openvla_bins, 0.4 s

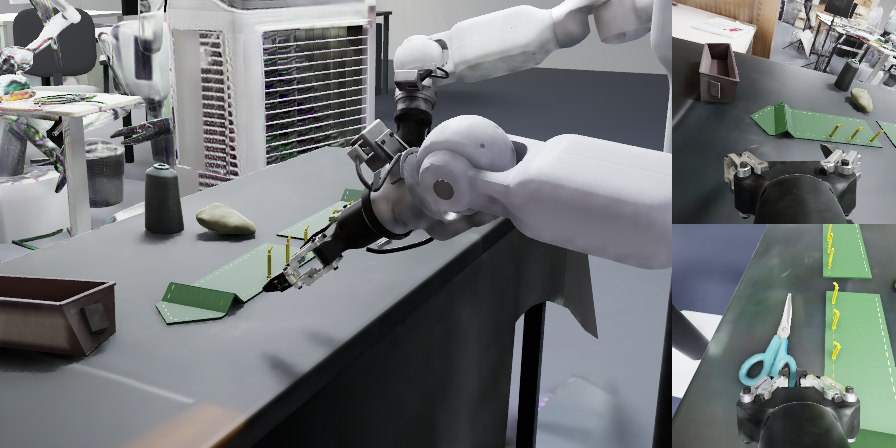R 114 -17 1537, -14 94 -32, -95 -4 30, 11. L -62 54 1075, -65 39 66, 46 -49 74, 90. Camera 433, 0 -96 -28

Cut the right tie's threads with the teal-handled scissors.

131 108 111 129 161 136 0 155 117 154 115 147 130 198
